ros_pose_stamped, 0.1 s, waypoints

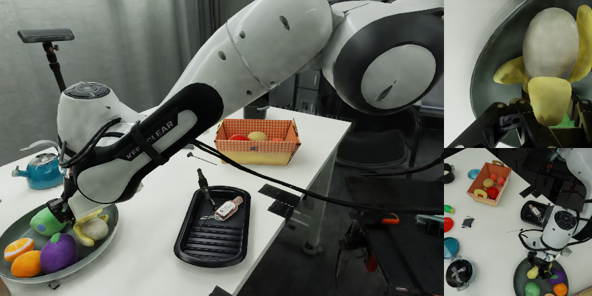R 862 -2 37, 36 -6 -93, 52 84 15, 41. Camera 461 407 472, 13 -87 -48, -99 -13 -3
pose: {position: {x: 0.8616, y: -0.0023, z: 0.0371}, orientation: {x: 0.283, y: 0.941, z: 0.022, w: 0.184}}
gripper: {position: 0.0407}

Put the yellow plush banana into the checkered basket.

pose: {position: {x: 0.8606, y: -0.0026, z: 0.0368}, orientation: {x: 0.270, y: 0.945, z: 0.020, w: 0.184}}
gripper: {position: 0.0008}
